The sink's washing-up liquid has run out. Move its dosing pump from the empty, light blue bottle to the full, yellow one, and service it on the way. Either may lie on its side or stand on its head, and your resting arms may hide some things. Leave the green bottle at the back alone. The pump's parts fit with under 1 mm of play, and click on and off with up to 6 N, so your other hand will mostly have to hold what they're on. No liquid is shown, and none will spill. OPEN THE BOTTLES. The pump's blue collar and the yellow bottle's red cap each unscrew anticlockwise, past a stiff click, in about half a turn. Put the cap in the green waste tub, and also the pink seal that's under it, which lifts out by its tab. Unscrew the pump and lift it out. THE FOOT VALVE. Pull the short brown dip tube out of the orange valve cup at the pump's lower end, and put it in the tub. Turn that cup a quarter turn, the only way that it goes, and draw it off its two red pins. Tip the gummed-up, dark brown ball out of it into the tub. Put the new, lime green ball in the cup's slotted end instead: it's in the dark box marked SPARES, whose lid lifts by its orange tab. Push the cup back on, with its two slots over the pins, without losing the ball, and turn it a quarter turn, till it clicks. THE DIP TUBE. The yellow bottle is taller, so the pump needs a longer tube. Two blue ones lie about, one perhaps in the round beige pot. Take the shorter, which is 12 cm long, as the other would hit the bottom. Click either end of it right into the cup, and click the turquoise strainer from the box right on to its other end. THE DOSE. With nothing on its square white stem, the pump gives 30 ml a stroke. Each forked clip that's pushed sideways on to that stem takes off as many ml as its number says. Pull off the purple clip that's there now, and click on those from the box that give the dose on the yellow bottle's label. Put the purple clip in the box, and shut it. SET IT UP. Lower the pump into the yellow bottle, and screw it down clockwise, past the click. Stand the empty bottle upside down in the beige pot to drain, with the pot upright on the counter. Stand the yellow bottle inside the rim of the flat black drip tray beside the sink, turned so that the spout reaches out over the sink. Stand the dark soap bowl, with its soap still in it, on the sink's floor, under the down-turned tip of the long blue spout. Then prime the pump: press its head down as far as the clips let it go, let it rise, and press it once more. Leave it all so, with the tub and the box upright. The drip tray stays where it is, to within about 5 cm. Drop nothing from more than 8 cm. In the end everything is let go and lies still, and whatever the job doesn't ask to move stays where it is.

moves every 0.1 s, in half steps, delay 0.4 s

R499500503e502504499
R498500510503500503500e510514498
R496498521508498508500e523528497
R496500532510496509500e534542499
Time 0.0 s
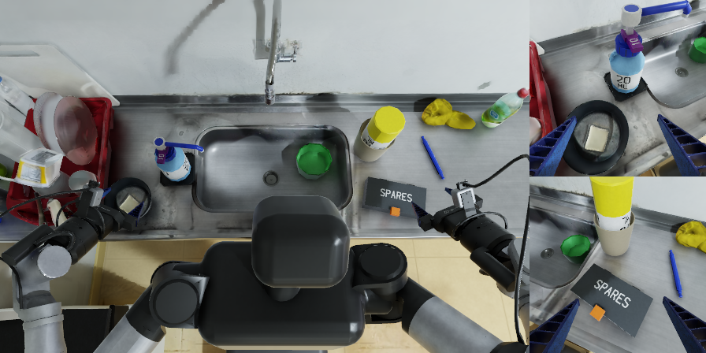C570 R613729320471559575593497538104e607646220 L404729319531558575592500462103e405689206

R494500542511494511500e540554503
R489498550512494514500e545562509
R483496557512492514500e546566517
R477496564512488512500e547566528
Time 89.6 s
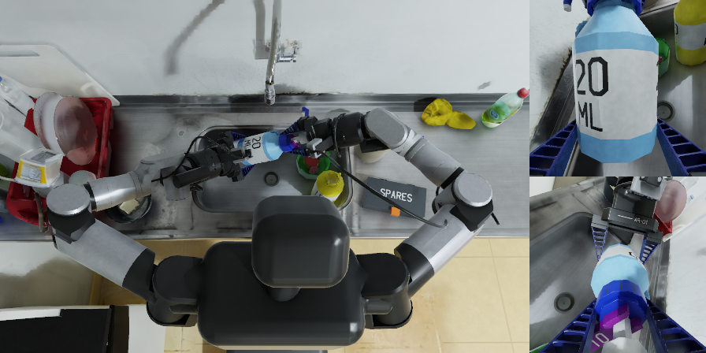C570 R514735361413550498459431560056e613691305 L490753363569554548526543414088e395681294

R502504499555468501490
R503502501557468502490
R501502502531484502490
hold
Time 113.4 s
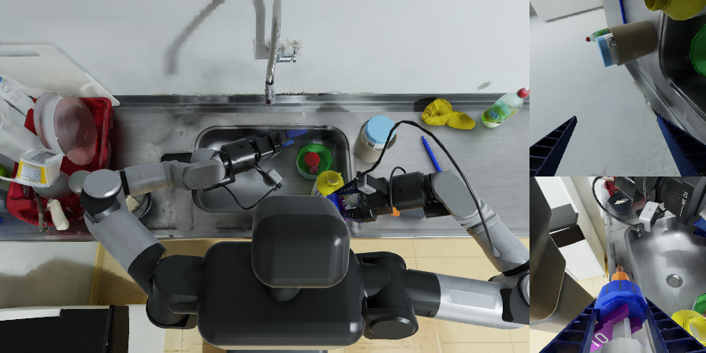C570 R544726312413550498509519598056e632685255 L522729365588523541474596503102e405692305

L412534496461464490500e471472456
L412536491464464491500e473472457
L416538485465466493500e478472457
L421536483467468494500e481474460
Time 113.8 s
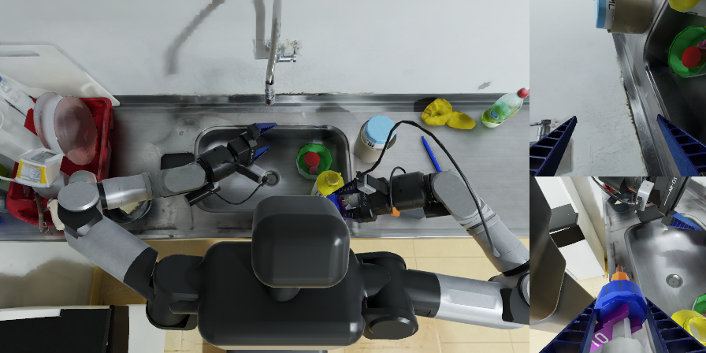C570 R544726312413550498509519598056e632685255 L502734366578530555488594467102e396686295

L429534480472470495500e485478463
L436532477474472496500e489480468
L444530476477476497500e490482472
L454524478482480499500e492484475
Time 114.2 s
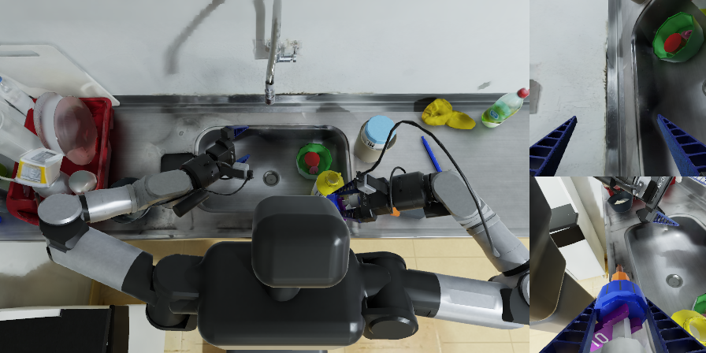C570 R544726312413550498509519598056e632685255 L484742364564541565505582443102e391680287

L462522481485484500500e494488481
L474516485488488498500e496492486
L484508492494494500500e499494492
L493504494e498498496
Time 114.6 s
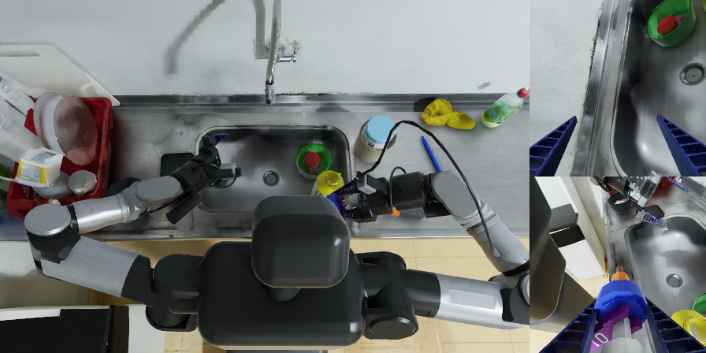C570 R544726312413550498509519598056e632685255 L472747360553551568519571432102e389677281

hold
hold
hold
hold
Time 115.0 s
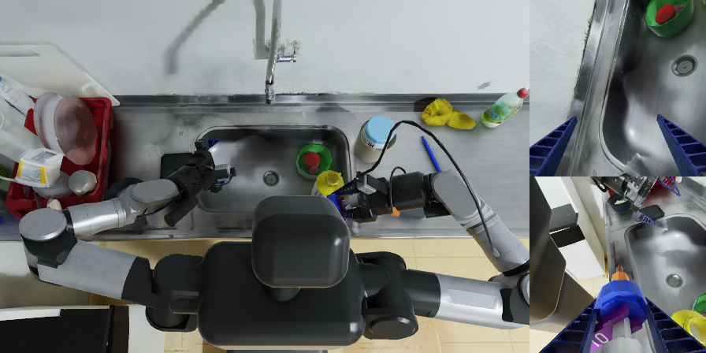C570 R544726312413550498509519598056e632685255 L469749358550554568522567430102e389675279

L496502502500496500500e500502500
L487502510497490499500e500500500
L475500517495484498500e501498502
L460498528495478498500e501494502
L445500534492470497500e502494504
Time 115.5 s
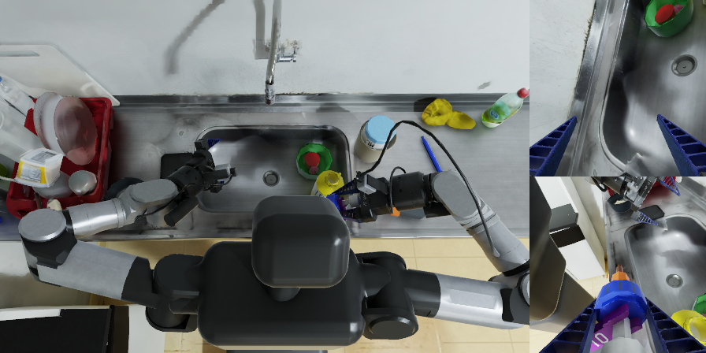C570 R544726312413550498509519598056e632685255 L468750358549554568523567430102e389675279

L432502535490462498500e502492506
L424502532488458498500e504492505
L418504526484454498500e504492505
L412506517483450496500e505490507
